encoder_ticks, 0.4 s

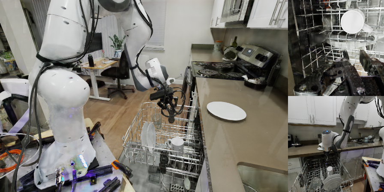R joints 17 24 -15 -132 -54 162 18, 560 7 -26, 25 -32 -91, -56 72 -41, 22. Camera -16 -501 451, 52 73 -44, 81 -58 0
2247,2316,1880,551,1436,3889,2254,22

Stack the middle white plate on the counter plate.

2072,2285,2072,462,1716,3910,1974,22
